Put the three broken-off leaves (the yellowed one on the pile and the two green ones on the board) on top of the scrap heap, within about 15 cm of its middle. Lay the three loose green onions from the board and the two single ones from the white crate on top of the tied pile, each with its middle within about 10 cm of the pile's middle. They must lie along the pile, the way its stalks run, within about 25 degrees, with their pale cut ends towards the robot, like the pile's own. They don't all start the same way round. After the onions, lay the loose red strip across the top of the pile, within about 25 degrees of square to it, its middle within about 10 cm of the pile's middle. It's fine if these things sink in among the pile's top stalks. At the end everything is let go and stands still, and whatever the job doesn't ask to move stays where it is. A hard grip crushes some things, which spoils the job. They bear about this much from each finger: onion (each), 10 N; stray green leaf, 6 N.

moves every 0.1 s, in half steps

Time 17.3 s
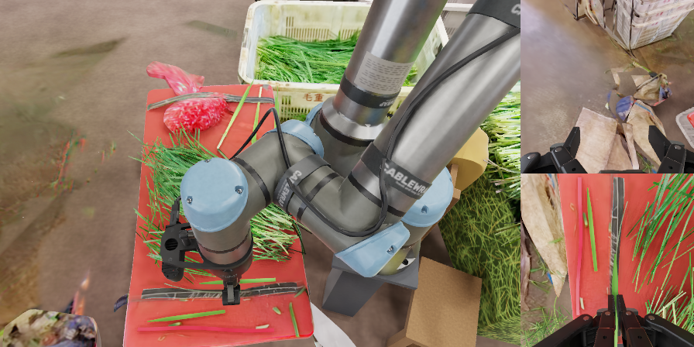C556 R489669303500600500494500600006 L418570166454587514529501596088

hold
hold
R502492529
R506486556
R511472605
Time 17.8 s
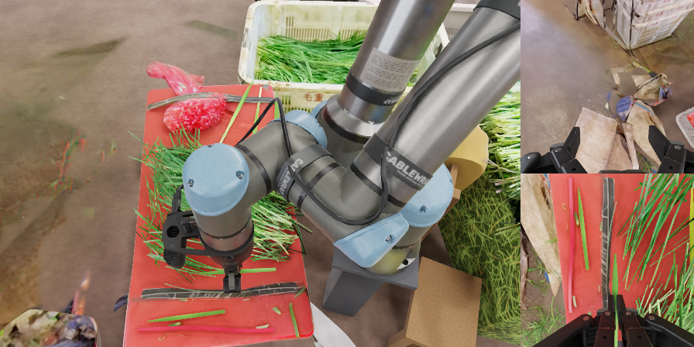C556 R490667307500600500494500600006 L418570166454587514529501596088

R515466630
R524462651
R530466652
R542470650
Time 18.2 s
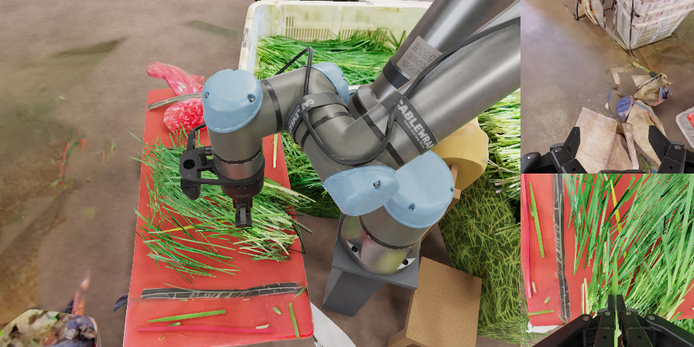C556 R494661336500600500494500600006 L418570166454587514529501596088

R550474649
R565480645
R574484640
R588492632
